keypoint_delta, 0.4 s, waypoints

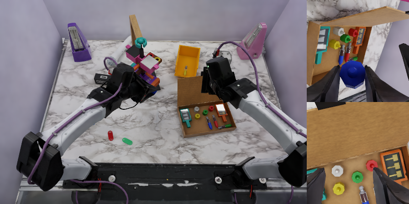R 245 740 507, 6 65 76, 100 -3 -6, 45. L 6 732 476, 53 57 62, 49 -81 32, 23. Camera 936, 1 87 50, 100 -1 0

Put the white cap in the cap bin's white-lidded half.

R479606472495470523504474520 L500500500494510496506490504
